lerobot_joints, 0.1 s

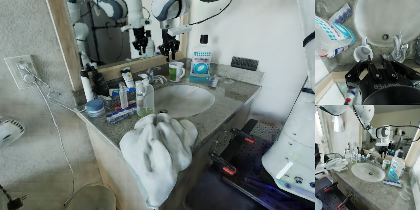R joints -4 29 -13 -89 -2 118 -5, 662 -207 149, -2 -13 -99, 19 97 -13, 38. Camera 68 531 380, 60 -63 -50, -73 -69 -1
{"j1.pos": -4.2, "j2.pos": 28.8, "j3.pos": -13.2, "j4.pos": -88.9, "j5.pos": -1.6, "j6.pos": 117.8, "j7.pos": -5.3, "grip.pos": 43}

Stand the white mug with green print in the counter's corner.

{"j1.pos": -4.3, "j2.pos": 29.8, "j3.pos": -13.3, "j4.pos": -87.7, "j5.pos": -1.4, "j6.pos": 117.4, "j7.pos": -5.4, "grip.pos": 44}
